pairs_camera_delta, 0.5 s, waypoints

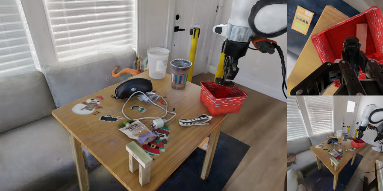R 318 -57 725, 2 80 60, -22 59 -78, 25. Camera 445, 1 -85 -52

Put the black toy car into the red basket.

position x=+1 y=+48 z=+37 rotation rx=+1.4 ry=-1.0 rz=-0.2 grip=-25
